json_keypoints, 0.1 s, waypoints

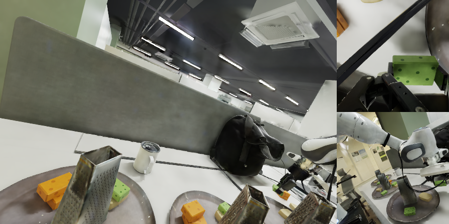R 602 -411 66, 21 10 -97, -45 89 -1, 61. Camera 312 513 346, 88 -45 -16, -37 -86 36
{"arm": {"points": [576.5, -423.7, 182.5, 620.5, -447.4, 66.2, 584.1, -375.5, 65.8]}}

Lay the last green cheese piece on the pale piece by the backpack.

{"arm": {"points": [551.1, -411.1, 195.1, 584.6, -407.4, 78.2, 557.5, -378.2, 78.1]}}
